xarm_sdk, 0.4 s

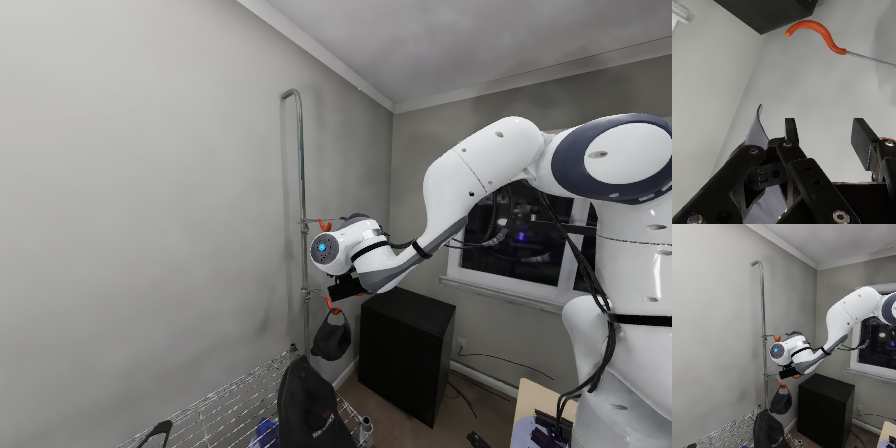R 627 6 341, 44 -76 -48, 70 63 -35, 45. Camera 139 564 633, 70 -70 -16, -71 -71 0
arm.set_servo_cartesian([626.5, 5.8, 341.2, -143.9, 53.9, 162.3])
arm.set_gripper_position(433)

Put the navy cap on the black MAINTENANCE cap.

arm.set_servo_cartesian([609.7, -71.0, 358.5, -101.0, 68.8, 200.5])
